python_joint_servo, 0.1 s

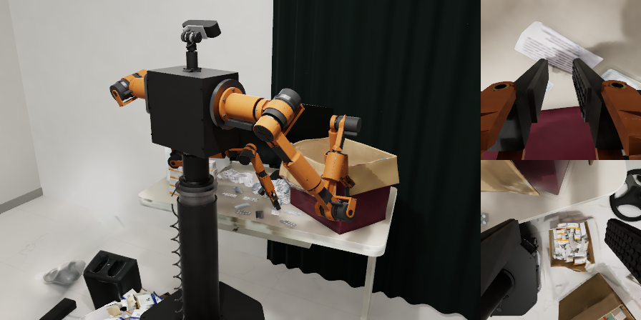R joints 122 -66 -83 -117 30 134 9, 374 -404 215, 25 1 -97, -1 -100 -1, 73. L joints -107 -105 160 -75 5 75 138, 460 -54 27, 34 -22 -91, 52 86 -1, 23. Camera -1033 -1088 918, 72 61 -34, 64 -76 0
right.servo_j([2.133, -1.152, -1.454, -2.037, 0.529, 2.345, 0.151])
right.gripper.move(0.073)
left.servo_j([-1.860, -1.828, 2.796, -1.304, 0.084, 1.313, 2.414])
left.gripper.move(0.023)

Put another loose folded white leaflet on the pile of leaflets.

left.servo_j([-1.821, -1.867, 2.728, -1.289, 0.132, 1.325, 2.480])
left.gripper.move(0.025)
